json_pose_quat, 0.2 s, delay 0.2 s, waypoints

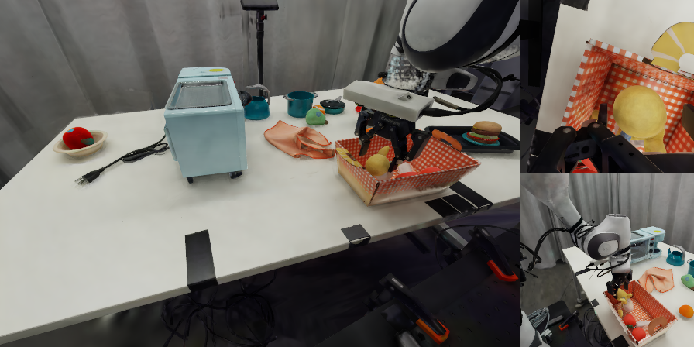R 402 -13 98, 1 2 -100, 99 13 1, 72. Camera 141 390 382, 73 -31 -61, -41 -91 -2
{"arm": {"position": [0.402, -0.013, 0.098], "rotation": [0.002, -0.658, -0.753, -0.009], "gripper": 0.072}}

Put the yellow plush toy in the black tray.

{"arm": {"position": [0.404, -0.015, 0.087], "rotation": [0.000, -0.658, -0.753, -0.002]}}
